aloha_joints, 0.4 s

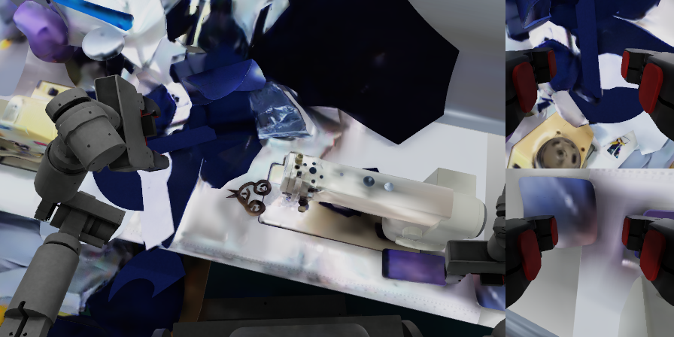R joints 43 50 114 123 -83 65 -110, 185 -528 40, -6 -33 -94, 13 93 -34, 106. L joints -154 -94 124 -101 -34 134 27, 537 272 160, 33 -8 -94, -94 -10 -32, 106. Camera 69 55 1126, 37 -2 -93, -3 -100 1
[-2.679, -1.642, 2.162, -1.766, -0.599, 2.333, 0.475, 1.00, 0.756, 0.878, 1.998, 2.139, -1.456, 1.137, -1.916, 1.00]

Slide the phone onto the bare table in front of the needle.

[-2.684, -1.642, 2.162, -1.770, -0.598, 2.331, 0.476, 1.00, 0.741, 1.047, 2.020, 2.109, -1.317, 1.070, -1.815, 1.00]
